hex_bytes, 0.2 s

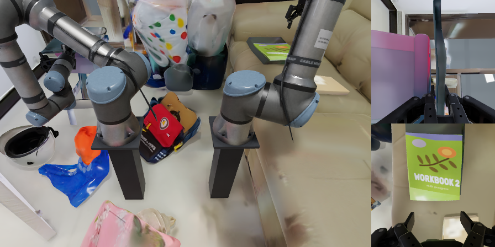R 567 373 1101, 0 100 0, 100 0 8, 88. L -579 494 1064, -13 -1 99, 1 -100 -1, 21. Camera 589, 1 69 73, 100 -2 0

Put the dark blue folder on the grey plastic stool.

7FF7FF804800800800000802806801800800800FFE
